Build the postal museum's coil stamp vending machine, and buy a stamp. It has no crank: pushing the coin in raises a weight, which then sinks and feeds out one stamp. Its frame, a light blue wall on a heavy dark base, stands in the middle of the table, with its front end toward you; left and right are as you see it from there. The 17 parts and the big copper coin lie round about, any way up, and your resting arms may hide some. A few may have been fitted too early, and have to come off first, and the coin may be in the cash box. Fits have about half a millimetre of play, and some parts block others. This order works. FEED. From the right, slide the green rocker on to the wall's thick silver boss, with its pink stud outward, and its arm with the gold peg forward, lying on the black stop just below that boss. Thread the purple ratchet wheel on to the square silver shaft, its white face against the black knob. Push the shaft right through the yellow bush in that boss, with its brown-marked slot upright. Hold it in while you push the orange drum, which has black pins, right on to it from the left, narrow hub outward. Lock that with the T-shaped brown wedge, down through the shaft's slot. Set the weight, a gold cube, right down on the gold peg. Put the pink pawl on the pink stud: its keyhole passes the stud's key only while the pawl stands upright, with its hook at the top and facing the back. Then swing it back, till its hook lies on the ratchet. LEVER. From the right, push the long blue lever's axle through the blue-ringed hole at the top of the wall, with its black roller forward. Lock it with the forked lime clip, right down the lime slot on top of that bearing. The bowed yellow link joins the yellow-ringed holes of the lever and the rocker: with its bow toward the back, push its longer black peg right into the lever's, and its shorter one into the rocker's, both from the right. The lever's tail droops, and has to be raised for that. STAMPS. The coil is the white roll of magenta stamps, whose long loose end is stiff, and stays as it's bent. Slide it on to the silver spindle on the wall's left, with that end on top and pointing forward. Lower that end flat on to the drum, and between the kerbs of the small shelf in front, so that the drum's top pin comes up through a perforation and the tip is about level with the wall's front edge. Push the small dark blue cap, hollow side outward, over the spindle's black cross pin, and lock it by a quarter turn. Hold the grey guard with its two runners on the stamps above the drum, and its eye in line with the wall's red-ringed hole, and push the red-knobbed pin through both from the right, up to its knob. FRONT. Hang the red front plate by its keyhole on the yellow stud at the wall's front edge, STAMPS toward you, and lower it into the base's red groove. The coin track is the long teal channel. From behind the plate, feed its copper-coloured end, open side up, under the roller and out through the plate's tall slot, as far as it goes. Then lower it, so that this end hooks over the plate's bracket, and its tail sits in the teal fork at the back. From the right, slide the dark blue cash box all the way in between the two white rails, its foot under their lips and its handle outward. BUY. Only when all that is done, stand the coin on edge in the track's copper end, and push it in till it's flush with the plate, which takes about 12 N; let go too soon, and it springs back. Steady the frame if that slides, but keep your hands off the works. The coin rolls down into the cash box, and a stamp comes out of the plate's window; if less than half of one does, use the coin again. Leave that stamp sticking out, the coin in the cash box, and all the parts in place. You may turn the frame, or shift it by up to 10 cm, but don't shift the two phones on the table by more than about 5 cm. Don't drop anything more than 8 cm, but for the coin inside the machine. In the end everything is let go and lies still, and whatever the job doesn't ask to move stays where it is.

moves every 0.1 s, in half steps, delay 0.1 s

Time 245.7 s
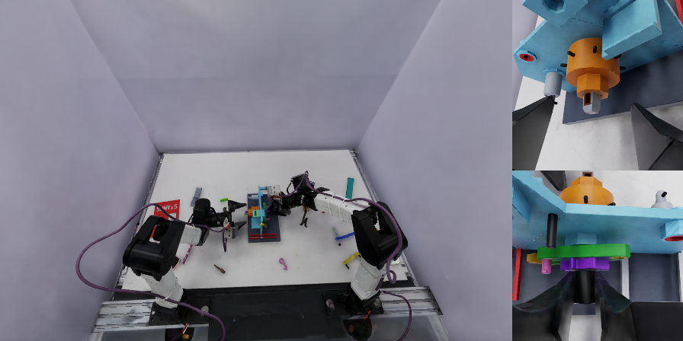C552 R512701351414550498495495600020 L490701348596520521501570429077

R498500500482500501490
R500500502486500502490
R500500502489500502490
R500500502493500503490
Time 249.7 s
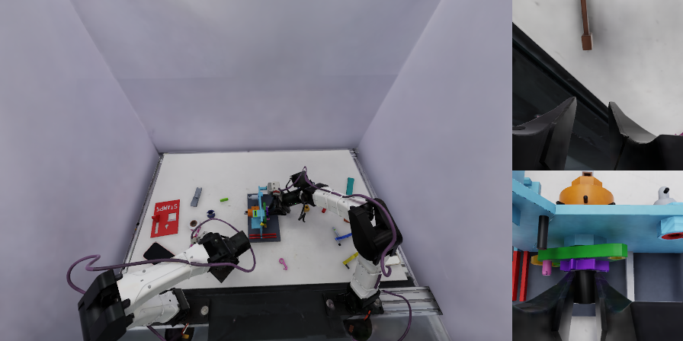C552 R512701351413549493495505600020 L473702292484598515562499578034

L462520508509488520500
L472510508510492516500
L476504510510496514500
L476504508508496513500
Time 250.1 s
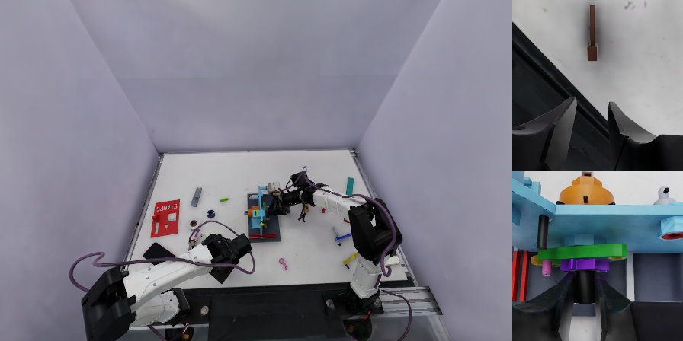C552 R512701351413549493495505600020 L471705292479597515557500582034

L474504508508498513500
L477504504506498513500
L482504501504498511500
L488502500501500508500
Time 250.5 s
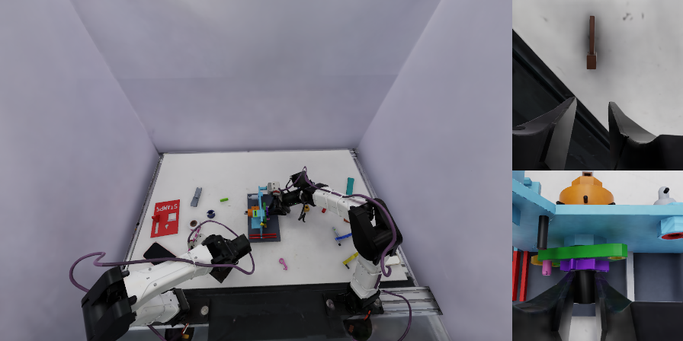C552 R512701351413549493495505600020 L470705294476596518556499583034

L490500496
L493500493
L497498493
L499498496
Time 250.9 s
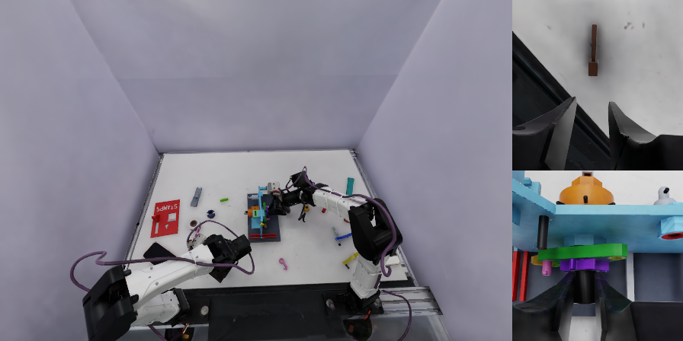C552 R512701351413549493495505600020 L468705294473595518555500583034

hold
hold
hold
hold
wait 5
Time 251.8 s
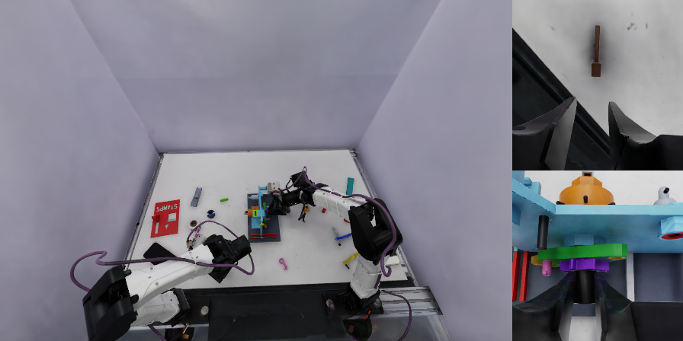C552 R512701351413549493495505600020 L468705293473595518556501583034

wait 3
L503518507501498496500
L504534511
L504542513503500494500
L502546512
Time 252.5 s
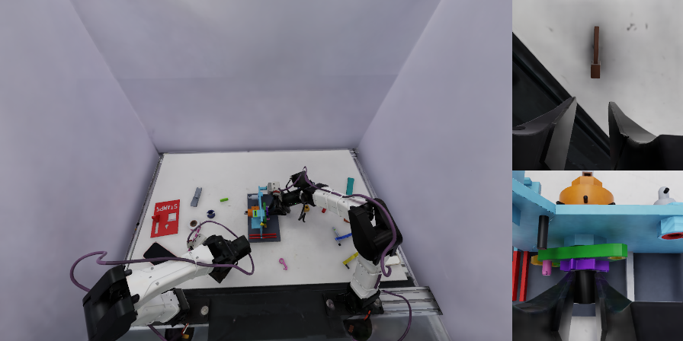C552 R512701351413549493495505600020 L468707294473595518556501583034

L504540513
L504536515
L504528513
L500526510
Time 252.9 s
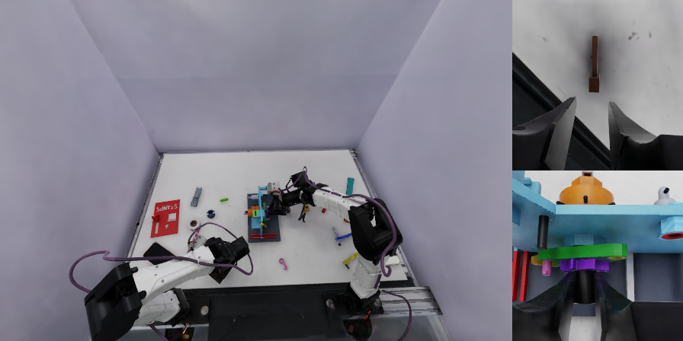C552 R512701351413549493495505600020 L467712294474595518557500582034

L499524508500498498500
L495526505
L493526505500498502500
L493522503
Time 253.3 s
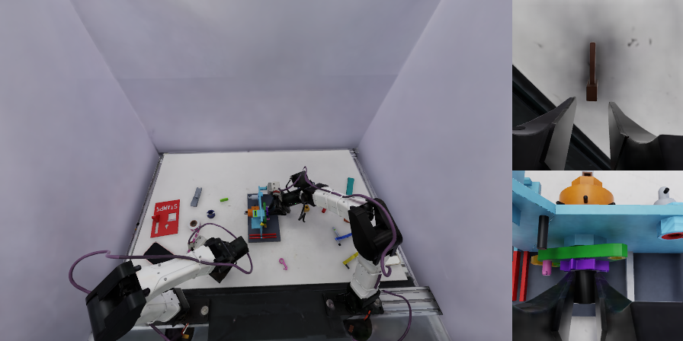C552 R512701351413549493495505600020 L466714295474595518557500582034

L497516504
L499512506
L499510506
L497510504
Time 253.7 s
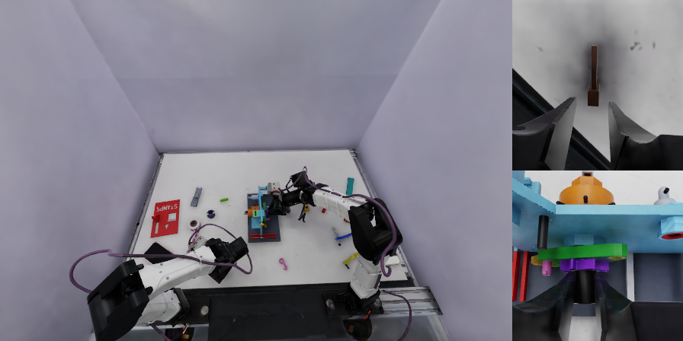C552 R512701351413549493495505600020 L466715295474595518557501582034

L497510504
L497508504
L499506504
L499502504
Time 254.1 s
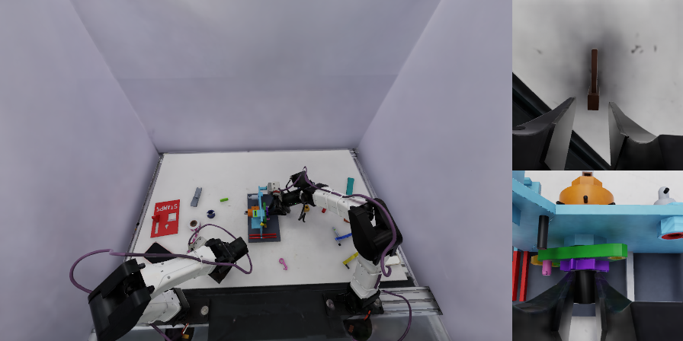C552 R512701351413549493495505600020 L466716295473595518556501583034

hold
hold
hold
L498500500500500500466
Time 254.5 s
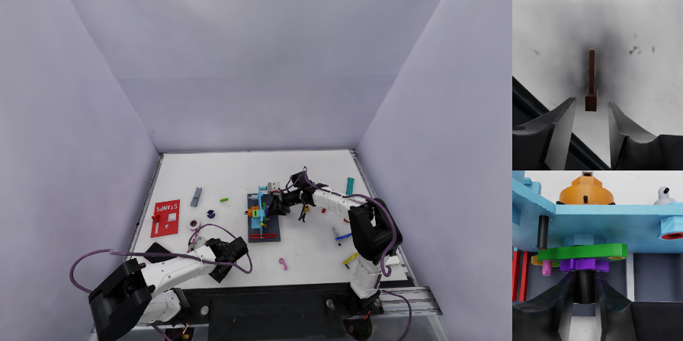C552 R512701351413549493495505600020 L466717295474595518556500583034

L498500500500500500466
L500500500500500500478
L502498502502500500492
L502498502502500500492
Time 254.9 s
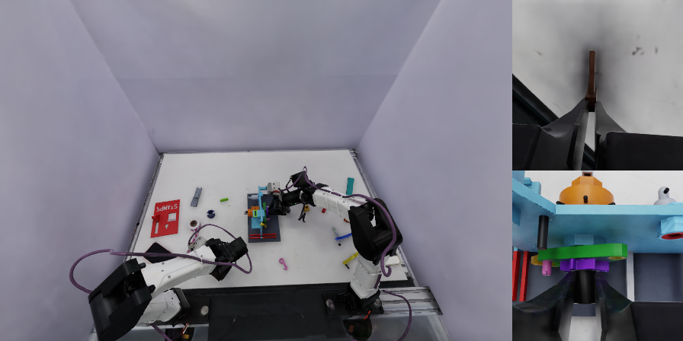C552 R512701351413549493495505600020 L466717295473595517556501583009

L502498502502500500492
L502498502
hold
hold
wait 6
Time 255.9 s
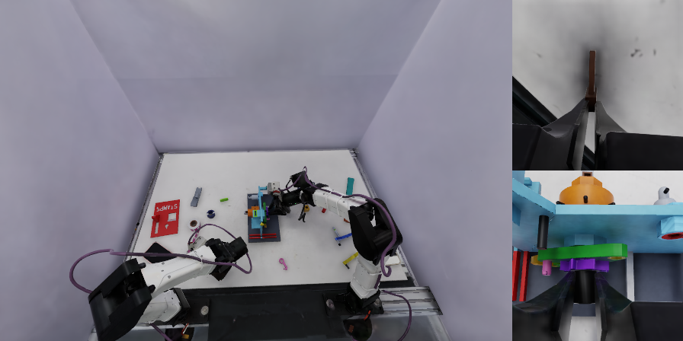C552 R512701351413549493495505600020 L465717295473594518557501582009

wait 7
L491480492495500503492
L480460487492500509492
L490430484483500503492
L501406480474498496492
L517384505461486480492
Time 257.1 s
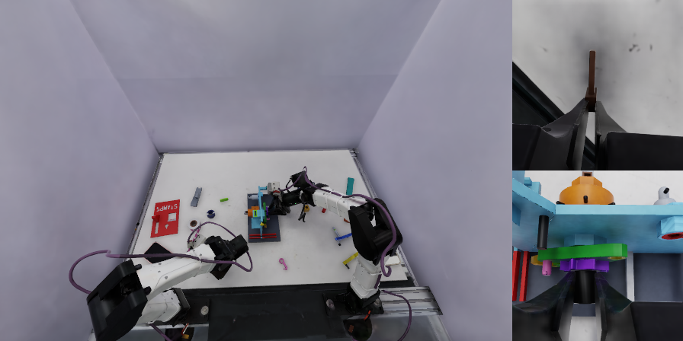C552 R512701351413549493495505600020 L466711296472595517556502583009

L526374524447476467492
L527372557443468452491
L531380572442468442491
L534394593455466428491
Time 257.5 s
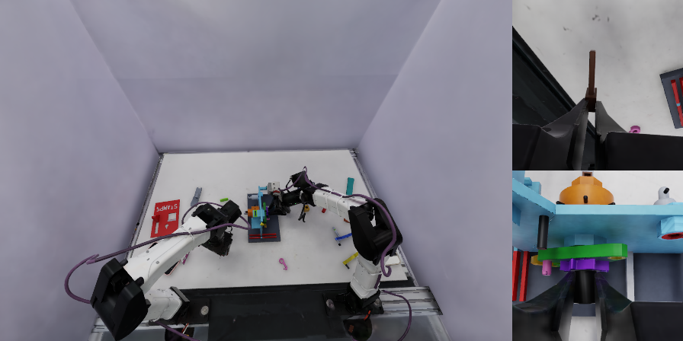C552 R512701351413549493495505600020 L470692309489599500540505592009

L541400610469464416491
L551422624487466407492
L560438633500466401492
L572462621506472402492
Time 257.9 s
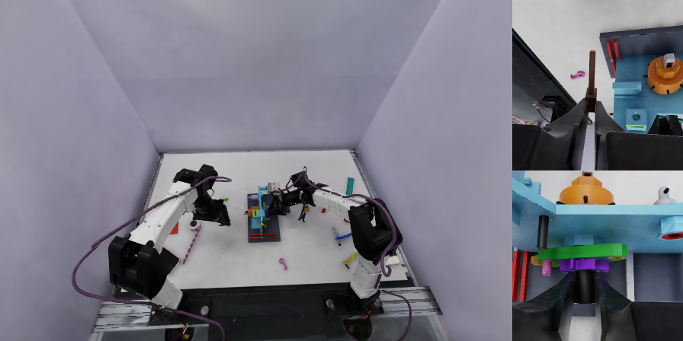C552 R512701351413549493495505600020 L472680330524597491517505598009

L582472619514476403492
L587478599513482407492
L587486577511486409492
L571500552505490418492
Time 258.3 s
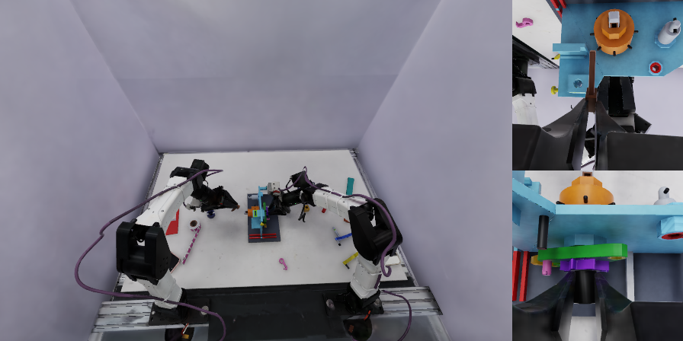C552 R512701351413549493495505600020 L481679346559581499504498600009

L556506539504494424492
L537520522501496443491
L523534510498500459491
L512520502499502471491
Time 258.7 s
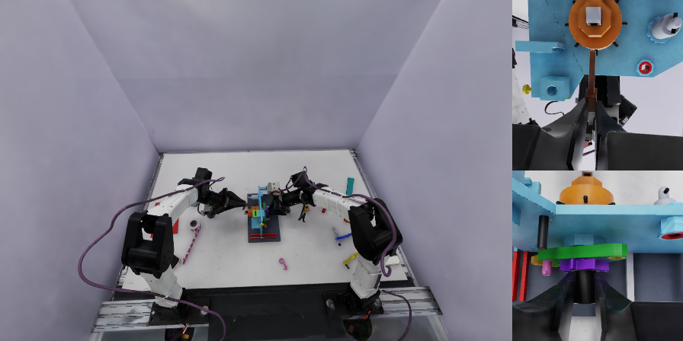C552 R512701351413549493495505600020 L488686350577563502498500600009

L508502501502502478491
L506486501503502480491
L505482497503502482491
L505484495501502484491
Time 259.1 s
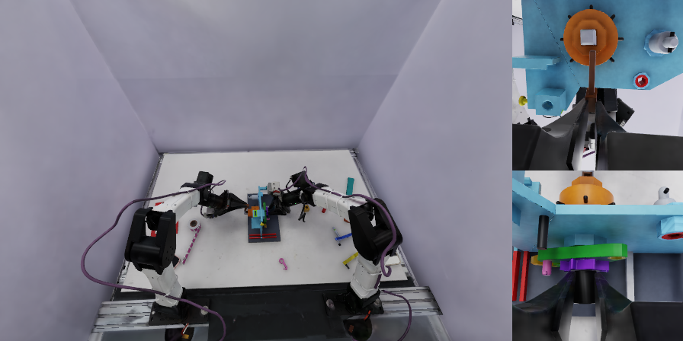C552 R512701351413549493495505600020 L488689351580561502497500600009

L503484492499502484491
L503484492498502486491
L505484495500502488491
L505488497499502492491
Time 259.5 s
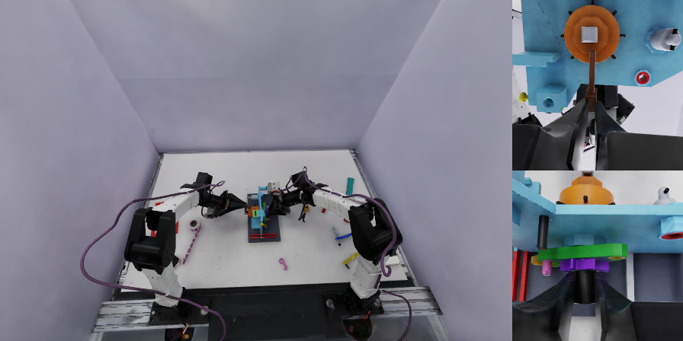C552 R512701351413549493495505600020 L488689350582557502497500600009

L502492498
L502494498
hold
hold
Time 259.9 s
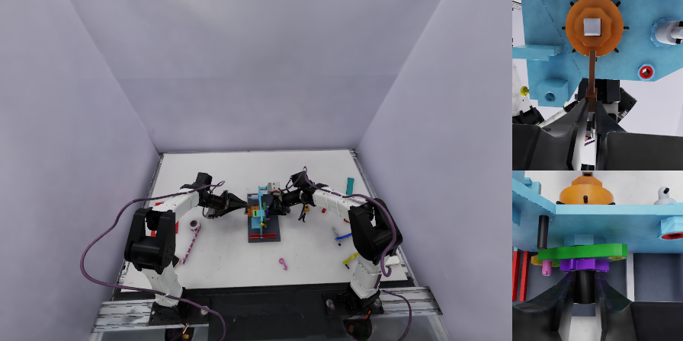C552 R512701351413549493495505600020 L489688350584554501498501600009

hold
L500502500500498500491
L500506500498498498491
L500508500499496496491
L500508500499496494491
L500508502499496492491
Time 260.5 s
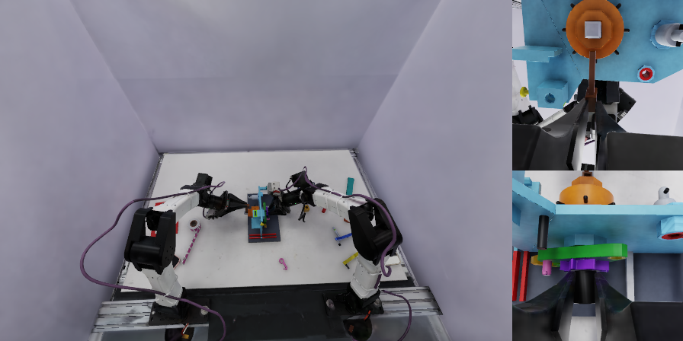C552 R512701351413549493495505600020 L489688350584554502497502600009

L499506504499496492491
L499504506499496492491
L499506504499496492491
L499506504499498494492
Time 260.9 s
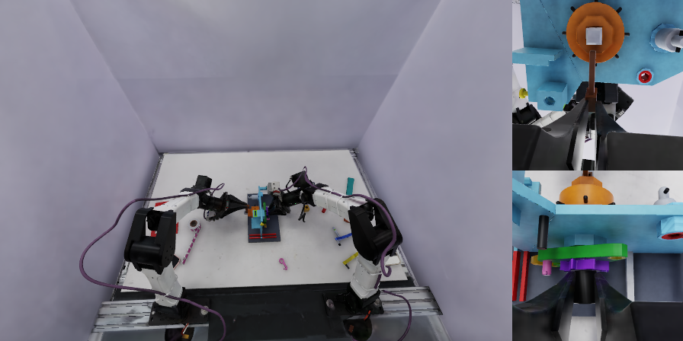C552 R512701351413549493495505600020 L489689350586551503495502600009

L500506502
L499504504
L500506502
L498506502
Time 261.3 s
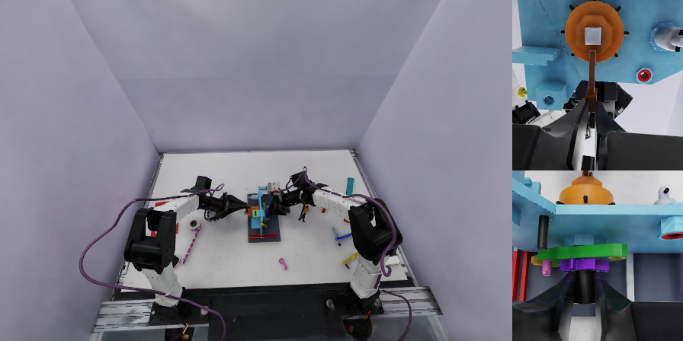C552 R512701351413549493495505600020 L489689350587549503495502600009

L498508502
L498508500
L500508500
L500506498
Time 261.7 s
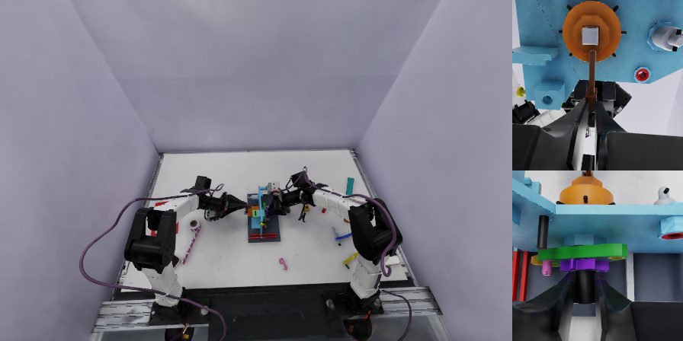C552 R512701351413549493495505600020 L489690350587549503495502600009

hold
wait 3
L502502498
L502504498
L504506499
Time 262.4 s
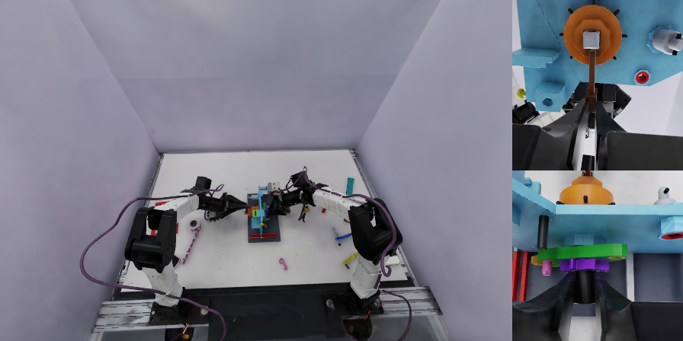C552 R512701351413549493495505600020 L489690350587549503495503600009

L504508499500500502492
L504508499
L504508499
L502508500
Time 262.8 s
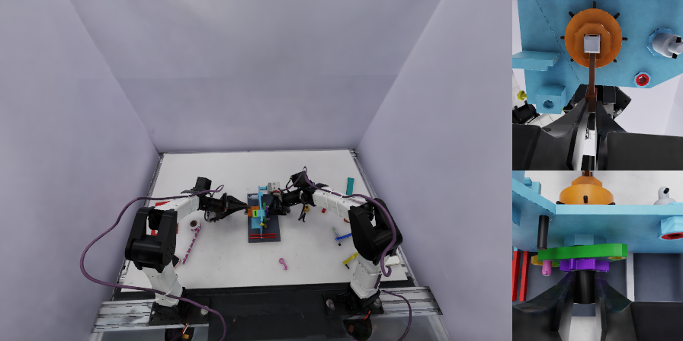C552 R512701351413549493495505600020 L489691350587549503494503600009

L502506500
L502504500
L502504500
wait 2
L500498502
L500496502
L502494500
L504492501
L504494501
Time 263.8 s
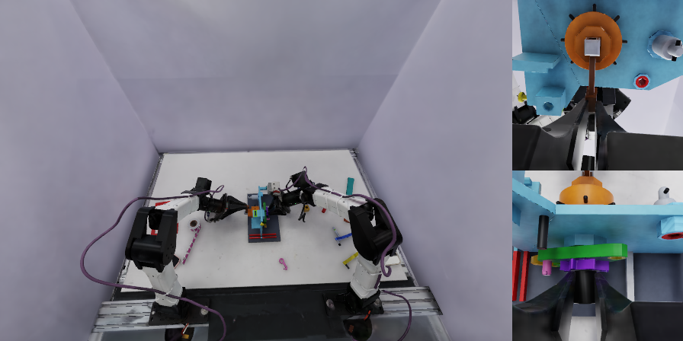C552 R512701351413549493495505600020 L489691350587549503494503600009

L504494501
L504494501
L504494501
L504492501
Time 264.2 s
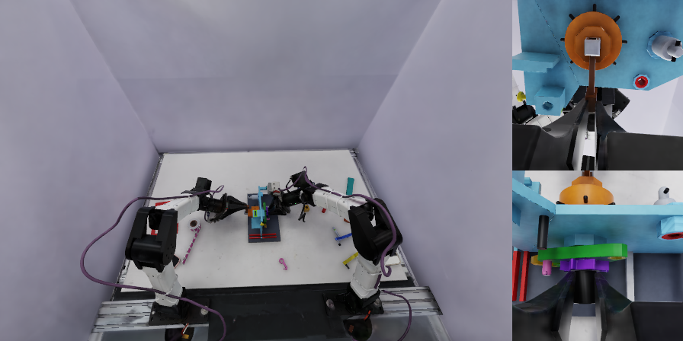C552 R512701351413549493495505600020 L489691350587549503494504600009

L504494501
L504494501
L504494501
L504494501
L502494500
L502492500
L502492500
L502492500
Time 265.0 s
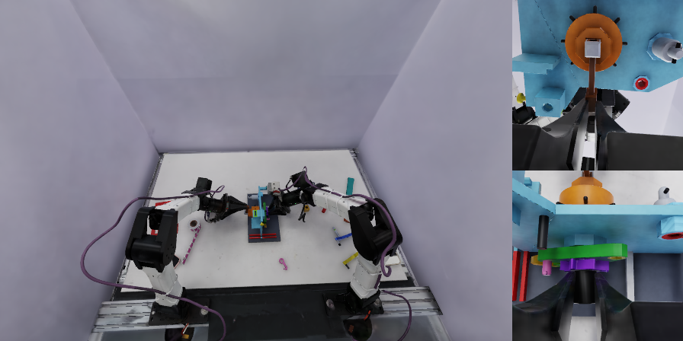C552 R512701351413549493495505600020 L489692350587550503494504600009

L500492500
L500492502
L500492502
L500494500
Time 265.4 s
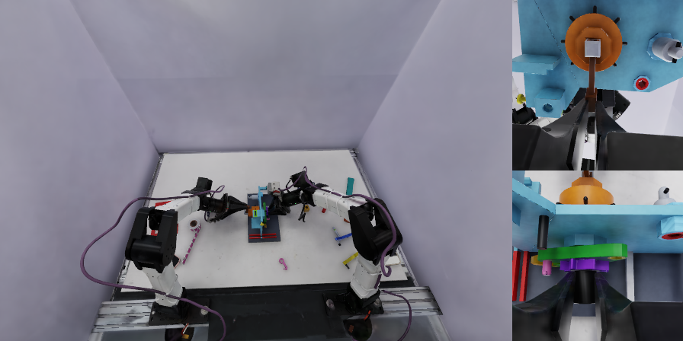C552 R512701351413549493495505600020 L489692350586550503494504600009

L500494500
L500496500
hold
hold
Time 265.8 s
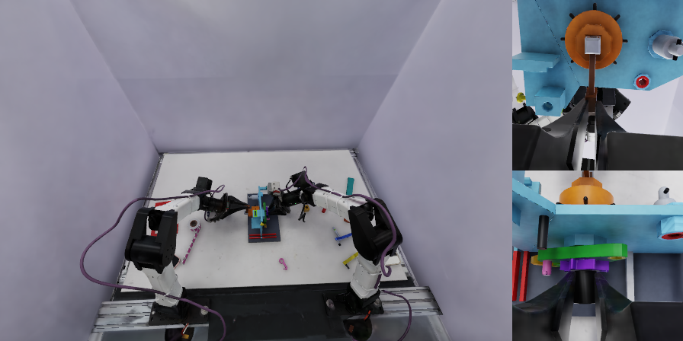C552 R512701351413549493495505600020 L489691350586550504494503600009

hold
L498500502501500496491
L498502502
L498502502501498494492
L498504502501498494491
L498506502501498492492
L498508500501500492492
L498508500501500492492
L498508500501500494492
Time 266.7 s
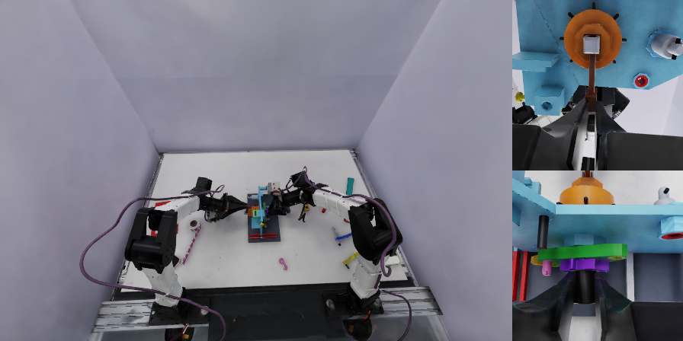C552 R512701351413549493495505600020 L489691350587549504493503600009

L498508500501500494492
L498508500501500494492
L498508500501500494492
L498508500
L498508500
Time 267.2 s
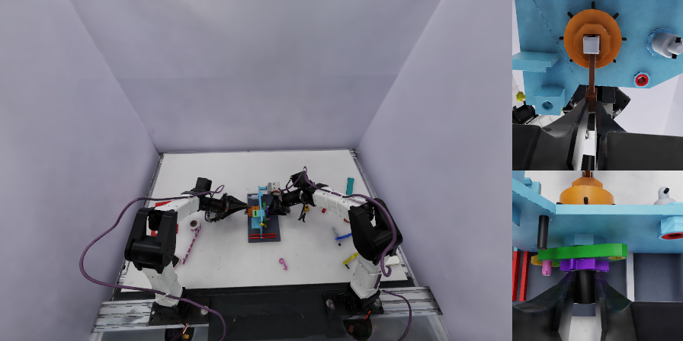C552 R512701351413549493495505600020 L489691350588548504494502600009

L500508500
L500508500
L500508500
L500508500
